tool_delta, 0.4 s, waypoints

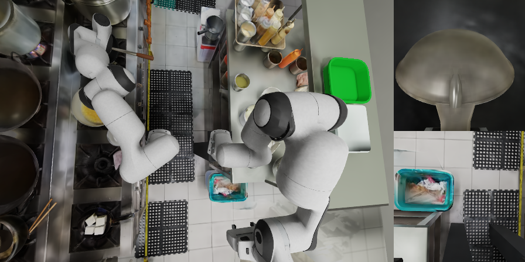R 318 650 -378, -1 100 1, -100 -1 -4, 78. L -489 964 649, -43 90 10, 22 -1 98, 12. Camera 1045, 15 98 9, 99 -15 0

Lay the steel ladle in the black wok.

R500500500500500500501 L496502512500503500488
